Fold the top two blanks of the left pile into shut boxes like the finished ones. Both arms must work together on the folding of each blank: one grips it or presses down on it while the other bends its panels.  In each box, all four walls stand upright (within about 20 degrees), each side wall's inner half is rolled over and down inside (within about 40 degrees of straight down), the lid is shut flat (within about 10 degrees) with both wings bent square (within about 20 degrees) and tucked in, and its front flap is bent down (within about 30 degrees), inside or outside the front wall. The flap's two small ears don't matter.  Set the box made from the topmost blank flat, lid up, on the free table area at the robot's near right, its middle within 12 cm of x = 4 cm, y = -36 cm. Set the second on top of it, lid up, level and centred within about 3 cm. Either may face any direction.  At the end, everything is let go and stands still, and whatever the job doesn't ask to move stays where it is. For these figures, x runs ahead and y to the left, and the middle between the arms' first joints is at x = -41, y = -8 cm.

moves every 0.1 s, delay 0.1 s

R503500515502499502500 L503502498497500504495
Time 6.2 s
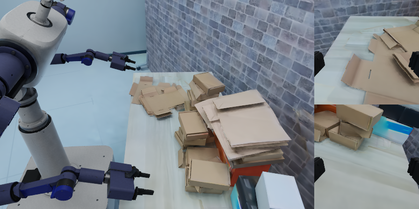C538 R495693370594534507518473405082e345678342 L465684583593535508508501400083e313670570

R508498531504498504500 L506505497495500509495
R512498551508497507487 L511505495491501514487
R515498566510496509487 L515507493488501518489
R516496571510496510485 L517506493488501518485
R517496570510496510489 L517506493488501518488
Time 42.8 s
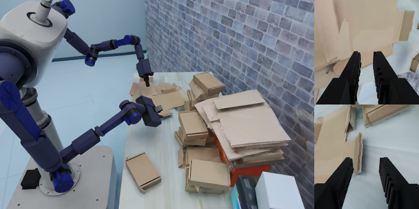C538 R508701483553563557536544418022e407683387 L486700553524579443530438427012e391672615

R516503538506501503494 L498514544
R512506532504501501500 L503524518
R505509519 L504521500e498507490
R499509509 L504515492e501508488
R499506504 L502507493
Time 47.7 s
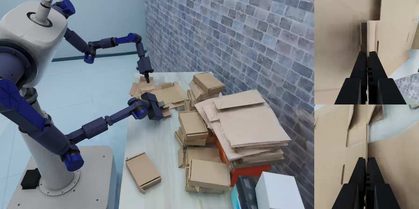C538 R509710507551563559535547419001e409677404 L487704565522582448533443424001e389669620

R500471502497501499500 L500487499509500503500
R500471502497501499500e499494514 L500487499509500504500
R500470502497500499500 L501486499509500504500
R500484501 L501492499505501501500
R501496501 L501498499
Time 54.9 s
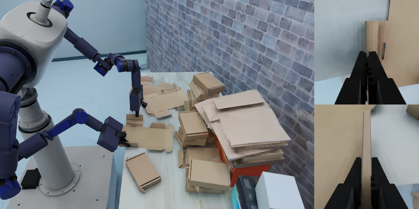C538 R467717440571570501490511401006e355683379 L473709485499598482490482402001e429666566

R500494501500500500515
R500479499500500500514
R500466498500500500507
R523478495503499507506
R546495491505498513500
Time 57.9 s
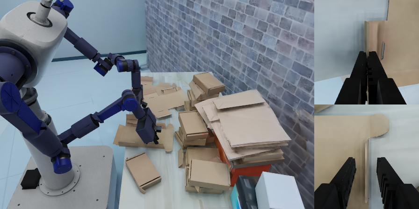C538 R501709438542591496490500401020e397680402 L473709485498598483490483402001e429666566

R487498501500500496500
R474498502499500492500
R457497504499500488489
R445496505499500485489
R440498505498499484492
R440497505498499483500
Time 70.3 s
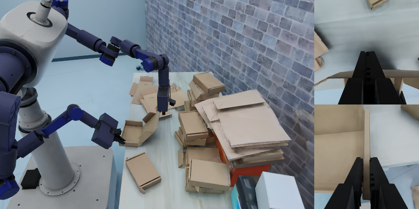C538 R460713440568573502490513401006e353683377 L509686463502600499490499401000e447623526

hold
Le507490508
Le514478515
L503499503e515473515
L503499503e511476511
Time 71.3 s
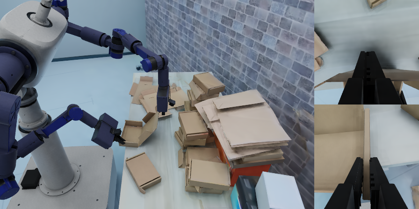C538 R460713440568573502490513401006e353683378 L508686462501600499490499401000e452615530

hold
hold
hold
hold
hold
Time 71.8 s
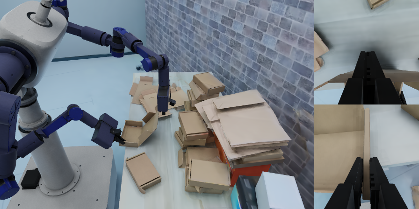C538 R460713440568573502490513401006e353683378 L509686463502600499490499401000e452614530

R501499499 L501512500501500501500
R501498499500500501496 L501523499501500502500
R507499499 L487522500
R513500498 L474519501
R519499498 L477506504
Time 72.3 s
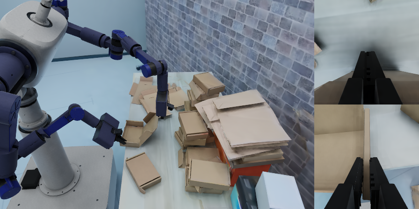C538 R463713440567574502490513401006e355683378 L504694463501600500490500400000e451617531

R523499498 L481492504
R522500498500500498496 L479490503
R519502498500500497496 L477492503
R510502499500500497496 L477497504
R502502499500500497496 L477501504
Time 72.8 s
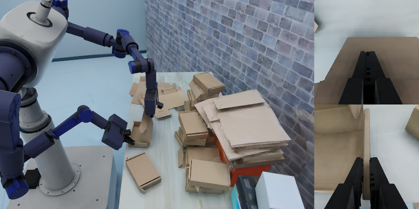C538 R473713439570571502490513401006e361685379 L492691464501600500490500401000e455620542

R500500500500500498514 L485502502
R500498500500500499514 L495502501
R490489501500500500510 L496502501
R480480502 L494503501
R458481509493500501510e466487519 L487508502
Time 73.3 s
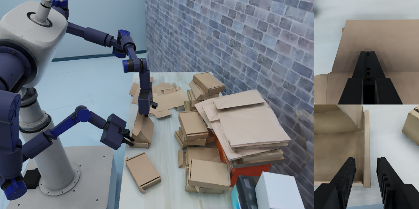C538 R469709439571570502490513401022e357683380 L487692465500600500490500401000e455623546

R440485515486500501509e455480528 L481512502e500506508
R454492522492500501513 L481518502e499508507
R474498525499500500510 L484521503
R489500514 L488523502
R497500504 L493525501
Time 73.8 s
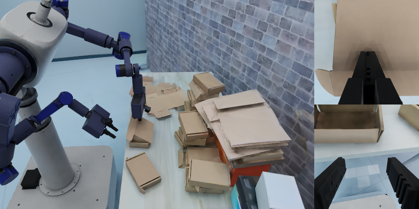C538 R449706449570571494491500400040e345678388 L478701466500600500490500401000e454628549

L497524500
L500521500
L501516500
L501511500
R503500503 L501506500
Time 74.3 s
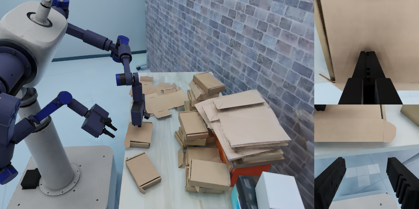C538 R449706448570571494491500400040e345677389 L478711466500600500490500400000e452632550

R505500507 L500503500
R508501512500500500508 L513492498493500501500
R510501516500500500508 L526482496486500502500
R510500517500500500508 L536489496477500502500
R511501517500500500505 L542497493470500503500
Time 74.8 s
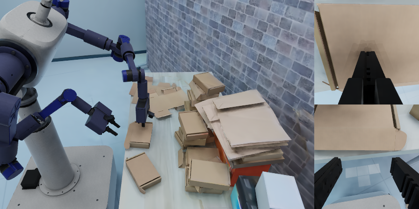C538 R453706455570571494491500400051e348677395 L488706463498597478488477403000e451635557

R511501517500500500507 L534512497472498504500
R510500517500500500505 L522525498475498504500
R508500514 L506526500484499503500
R506500510 L494522502493499502500
R503500505 L495511501497500500500
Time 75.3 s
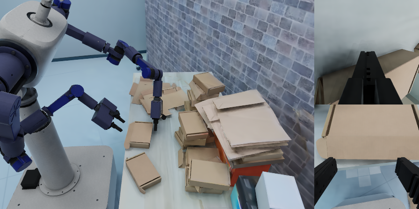C538 R457707463570571494491500400057e353677402 L497716462494583444491444418000e446647569

L498503500
hold
hold
hold
R510509505 L499500501
R520518511500499500500 L498500501
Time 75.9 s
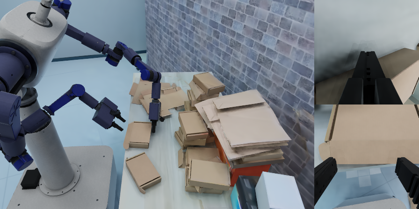C538 R458707464570571493491500400057e354677403 L496717462494582443491443418000e444649570

R516520507 L497500500500499500500
R508520501 L497500501
R503514500 L497500501
R501508499 L497500501
R503503500
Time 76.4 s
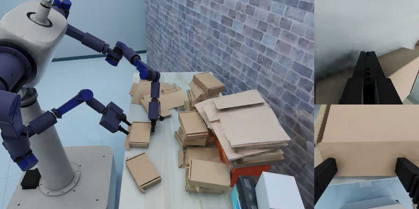C538 R464716466570571494491500400057e359678404 L495716462495582443492442419000e444649571

R505501500
R506500499 L499500500
R506500499 L497500500
R504500500 L498500501
L498500500
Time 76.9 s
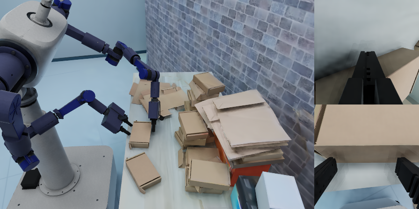C538 R466717466570571495492500400057e360678404 L496716463497582443492442419000e444649572

R501495499 L498496500
R501490499 L498491500
R500481498 L498482499
R500473497 L498474498
R500474493 L498474494
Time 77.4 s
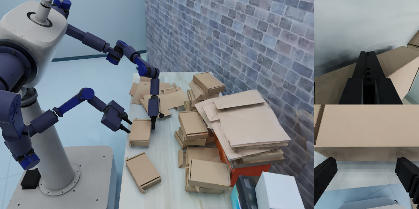C538 R466710466570572494492500400057e360678405 L496708462496582442493442419000e445647573

R500476490 L498476491
R500487494 L498487494
R501497498 L499498499
hold
hold
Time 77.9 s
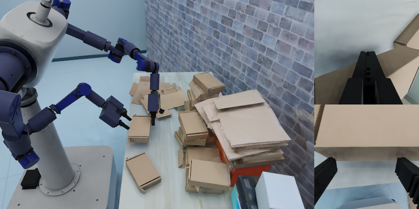C538 R466704463570571495492500400058e358678402 L496702460496582443493442419000e447644571

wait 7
L498500500
hold
R501499489500497500500 L498501493500497501500
R501499479500494500500 L498500485500494501500
R502500461500490500500 L498500472500490500500
R502500447500487500500 L498500461500487500500
R502500442500486499500 L497500457500487500500
R503500441499485499500 L497500456500486500500
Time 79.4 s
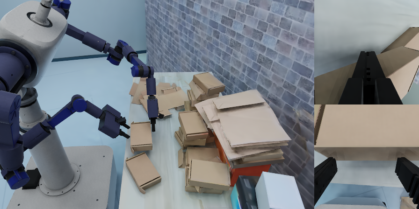C538 R466704445569572508510501401058e358682382 L496702447507582443509442419000e447645564

R504500440499485499500e512503412 L496499455500486499500
R505499440500486499500e518493403 L496499455500486499500
R506499439499486500500 L495499455500486500500
R506499440499485500500 L494499454500487500500
R505503453499489499500 L496503464500491500500
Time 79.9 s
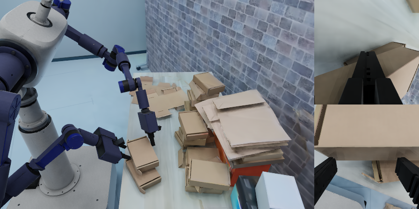C538 R468704410563572530541501409058e367678331 L496702421525582448535443426000e443643542

R505508466499493499500 L496507474500494500500
R503509483500497500500 L497509485
R502510493 L497509493
R498505497 L501505499
R493500496 L505501502
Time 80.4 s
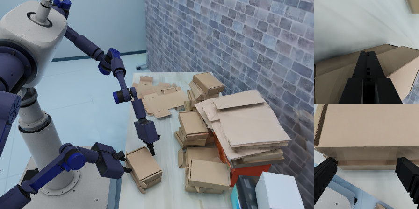C538 R469707402561572533547501412058e371666308 L496706415528582450538443428000e440642531

R492497495 L507497504
R491494495 L508494504
R495496497 L505497503
Le504495502
Le504496502
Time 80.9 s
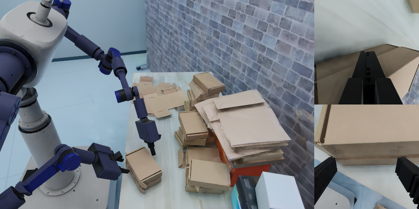C538 R467705400563571533546500411058e370663305 L497706415526582449539443428000e440642531

hold
hold
hold
R498493493500500500509 L500479508500500500517
R497486486500500500509 L501458517500500500517
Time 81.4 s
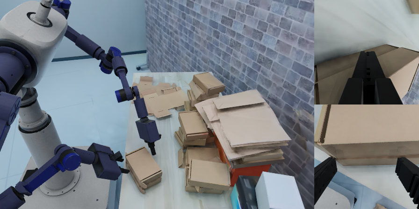C538 R467704398562571533546501411063e371661303 L496702416525582449539443427007e443640535

R497484483500499500509 L501459529500500499527
R498484483500499499506 L497468537500500500518
R498485483499500499509 L494473542500500500524
R497485483499500500507 L493475545500500500517
R498488487499499500506 L494482536500500500515
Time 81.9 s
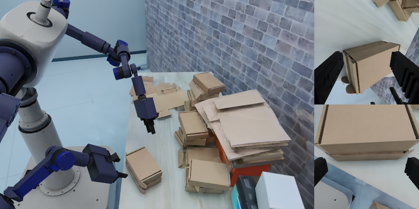C538 R465695389563571533545501411079e376647290 L494684436525582449538443427051e449639553

R498491491 L497488527500500500509
R499495496 L499494514
L500499503
hold
hold
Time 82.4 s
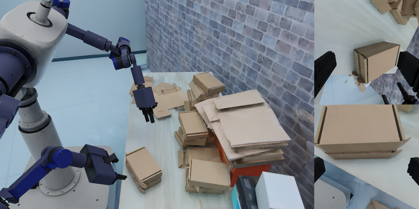C538 R465693387563571533546500411082e380638284 L493681443525582449538443427059e450639562

hold
hold
hold
hold
hold
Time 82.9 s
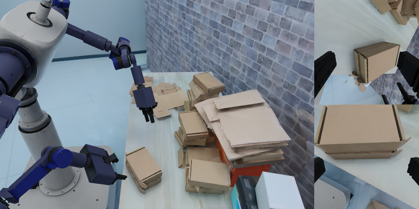C538 R465693387563571533546500411082e380639284 L493681443525582449538443427059e450639562

hold
hold
hold
hold
hold
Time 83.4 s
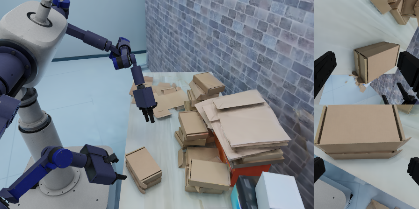C538 R465693387563571533546500411082e380639284 L493681443525582449538443427059e450639562

done
